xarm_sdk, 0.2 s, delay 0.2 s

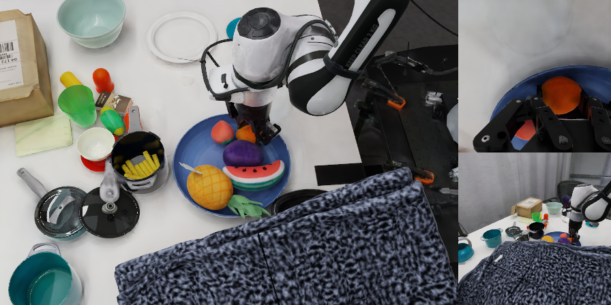R 519 -5 27, 0 0 -100, -65 76 0, 49. Camera 606 569 943, -3 -50 -86, -100 8 -1
arm.set_servo_cartesian([518.6, -4.9, 27.0, -179.8, -0.1, -139.1])
arm.set_gripper_position(472)

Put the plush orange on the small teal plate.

arm.set_servo_cartesian([519.0, -10.1, 76.5, -180.2, 0.1, -139.0])
arm.set_gripper_position(86)
